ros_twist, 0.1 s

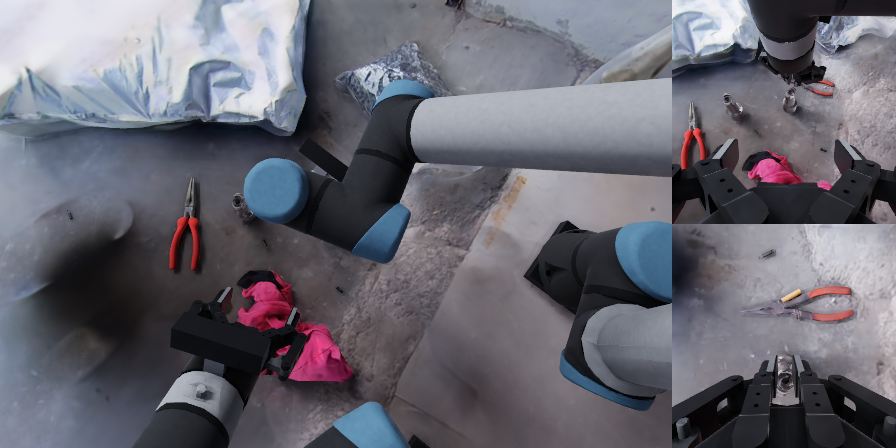R 461 -45 119, -1 -22 -98, -100 1 1, 14. L 407 143 296, 22 -56 -80, -94 -35 -1, 85. Camera 334 71 860, 11 -14 -98, -79 -61 0

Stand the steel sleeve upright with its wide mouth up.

right_twist: {linear: {x: 0.005, y: 0.046, z: -0.003}, angular: {x: -0.78, y: 0.01, z: 0.00}}
right_gripper: {position: 0.055}
left_twist: {linear: {x: 0.005, y: 0.104, z: 0.051}, angular: {x: -0.04, y: 0.05, z: 0.00}}
left_gripper: {position: 0.085}
